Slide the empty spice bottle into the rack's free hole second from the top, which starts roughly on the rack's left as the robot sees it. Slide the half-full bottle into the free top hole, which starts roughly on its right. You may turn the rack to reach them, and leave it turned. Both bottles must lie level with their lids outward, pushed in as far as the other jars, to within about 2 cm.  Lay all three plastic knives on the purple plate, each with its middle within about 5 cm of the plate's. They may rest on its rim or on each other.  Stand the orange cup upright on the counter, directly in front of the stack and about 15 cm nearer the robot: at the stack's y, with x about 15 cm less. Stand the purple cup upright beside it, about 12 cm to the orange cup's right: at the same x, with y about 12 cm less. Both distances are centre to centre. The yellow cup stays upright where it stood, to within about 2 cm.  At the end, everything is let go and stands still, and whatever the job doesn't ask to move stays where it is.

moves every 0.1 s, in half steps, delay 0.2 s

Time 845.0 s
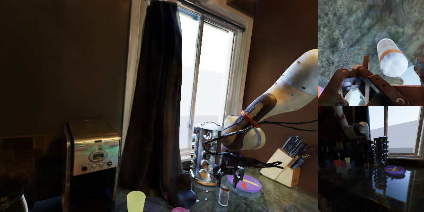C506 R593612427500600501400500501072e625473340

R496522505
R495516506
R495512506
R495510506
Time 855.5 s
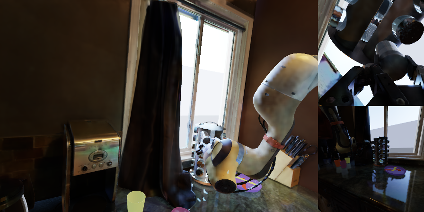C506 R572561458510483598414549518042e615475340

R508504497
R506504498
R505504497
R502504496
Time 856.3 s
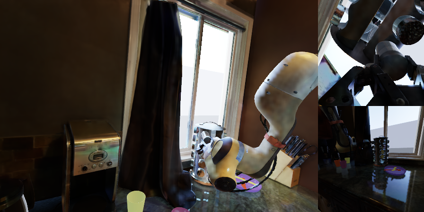C506 R574561458512484598415550518042e615474339

R501504497
R499504498
R499504498
R499504498
R499504498
R494498509491508504490
R491492518482518505490
R491488533475524505490
R491486543473524507490
R491488540481518504490
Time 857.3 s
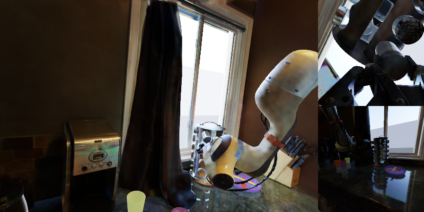C506 R574560458518491598416550520042e616474338

R497492541487512502490
R500494542493506500490
R502494542
R502496542
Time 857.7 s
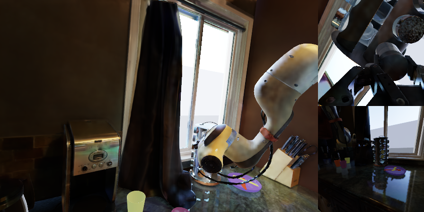C506 R573559462525500597416550521042e617474337

R502496542
R501496540502504499490
R500496542
R497496538
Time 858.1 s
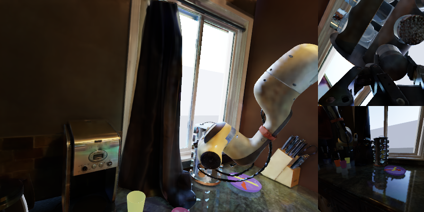C506 R574559464526501597416550522042e617474338

R496494532
R495494528
R494494523
R493494522
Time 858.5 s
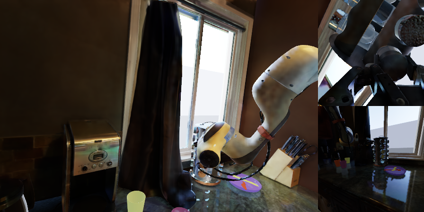C506 R575559466527501596416549523042e616474340

R493494522
R495494521
R493494515
R494494509
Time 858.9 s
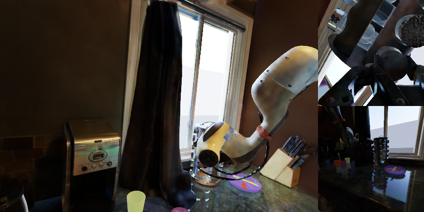C506 R575559468527501596416550523042e616475341

R494494502
R494494499
R495494496
R495494496
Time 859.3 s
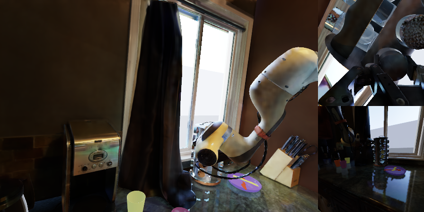C506 R575559470528501596417550523042e615476342

R495494496
R495494496
R495494496
R495494496
R495494496
R495494496
R495494496
R495494496
R495496496500500500520
R495496496500500500520
R495496496500500500520
R506498498498502501513
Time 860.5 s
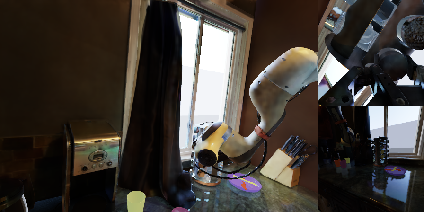C506 R573558469526500597417550522049e615475342

R518500502
R522504504
R521506502
R517506500
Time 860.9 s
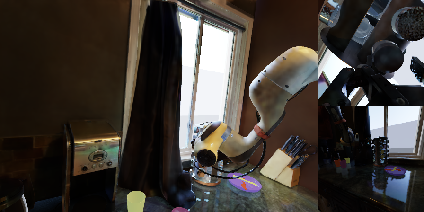C506 R572558469525500597416550522062e615475341

R512506499
R505506497
R502504496
R499504496
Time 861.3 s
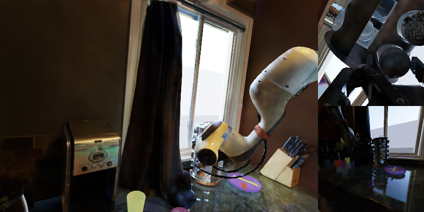C506 R574558470527500596417550523062e615475341

R490502468
R481502440
R479498434
R482486420
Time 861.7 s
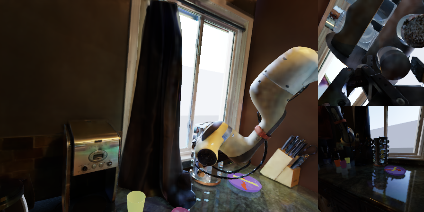C506 R574559467527502596417550523062e616475340

R491478416
R495476419
R501472424
R505470436
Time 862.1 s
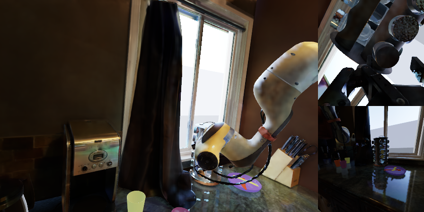C506 R570559455527503596416550522062e617472334

R507472447
R507474457
R505476465
R504478471
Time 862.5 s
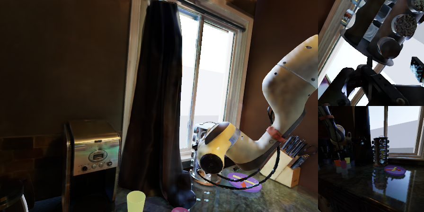C506 R571557448527503596416550522062e619471329

R502480474
R500480476
R500480476
R499480477
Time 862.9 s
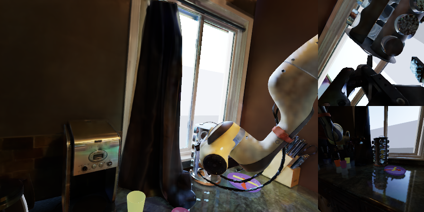C506 R572556445527503596416550522062e621470326

R498482482
R496484488
R497486492
R497488495
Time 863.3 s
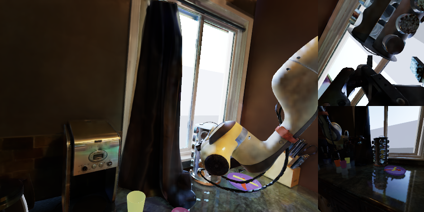C506 R572555442527503596416550521062e622469324

R497490495
R498494497
hold
hold
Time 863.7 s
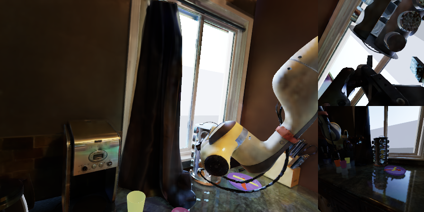C506 R572553442527501596417550523062e622469324

hold
hold
hold
hold
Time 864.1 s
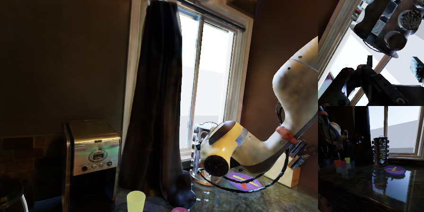C506 R572553442527501596417550523062e622469324

hold
hold
hold
hold
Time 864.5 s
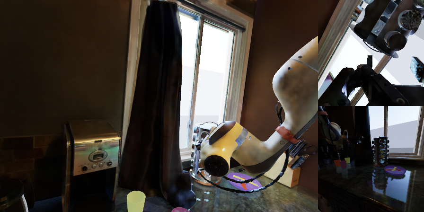C506 R572553442527501596417550523062e622469324

hold
hold
hold
hold
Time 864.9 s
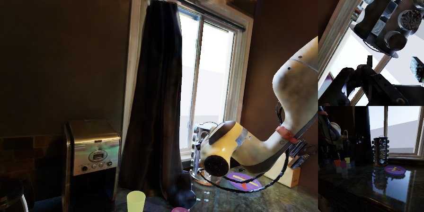C506 R572553442527501596417550523062e622469324

done
